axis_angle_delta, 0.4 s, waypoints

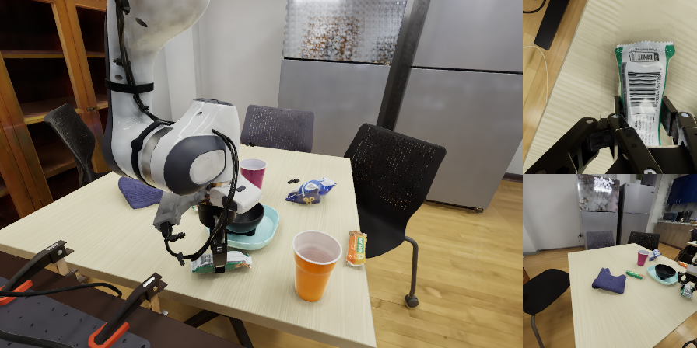R 379 -134 21, -1 0 -100, 86 50 -1, 38. Camera 1 -341 440, 86 27 -43, 32 -95 4

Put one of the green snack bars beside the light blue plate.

position: 0.0 -0.3 -0.4; rotation: 0.17 -0.24 0.96 2.1; gripper: 0.0
